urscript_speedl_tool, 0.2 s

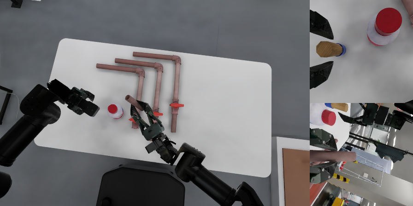R -82 786 164, -56 -3 83, 79 -33 52, 25. L -327 900 179, 2 100 -1, -54 0 -84, 54. Camera 964, 0 98 21, 100 0 0

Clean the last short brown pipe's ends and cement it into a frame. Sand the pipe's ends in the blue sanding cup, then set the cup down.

speedl(in_tool([0.000, 0.000, 0.000, 0.00, 0.00, 0.00]), a=5) # right
rq_move(255) # right
speedl(in_tool([-0.002, 0.000, 0.002, -0.01, -0.01, 0.00]), a=5) # left
rq_move(101) # left
